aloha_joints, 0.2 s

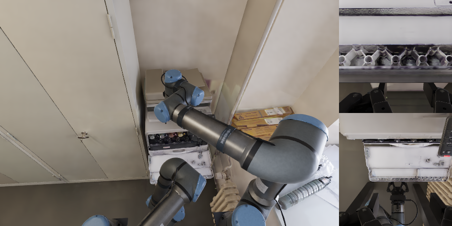R joints -47 -98 -89 -83 90 39, 490 -29 290, 0 0 -100, 5 -100 0, 70. L joints -138 -178 -114 62 128 -38, 342 -35 -271, 78 3 -62, 5 -100 1, 52. Camera -106 16 983, 69 -3 -72, -5 -100 0
[-2.412, -3.113, -1.997, 1.075, 2.226, -0.668, 0.60, -0.825, -1.710, -1.555, -1.444, 1.577, 0.681, 0.80]

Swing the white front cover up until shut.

[-2.411, -3.090, -2.018, 1.072, 2.225, -0.667, 0.60, -0.825, -1.710, -1.555, -1.444, 1.577, 0.681, 0.80]
